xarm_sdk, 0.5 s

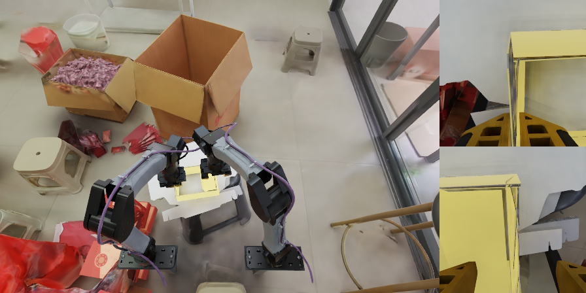R 285 -16 606, 0 1 -100, 17 -99 -1, 59. L 256 147 579, 0 0 -100, 18 -98 0, 3. Camera -113 -43 1435, 54 1 -84, 1 -100 -1
right.set_servo_cartesian([284.6, -15.9, 606.5, -179.5, 0.1, 9.5])
right.set_gripper_position(538)
left.set_servo_cartesian([256.3, 146.7, 578.6, -179.7, 0.0, 10.2])
left.set_gripper_position(30)

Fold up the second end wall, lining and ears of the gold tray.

right.set_servo_cartesian([282.4, -17.0, 580.9, -179.6, 0.9, 9.8])
right.set_gripper_position(544)
left.set_servo_cartesian([256.0, 146.5, 578.6, -179.8, 0.1, 10.2])
left.set_gripper_position(0)
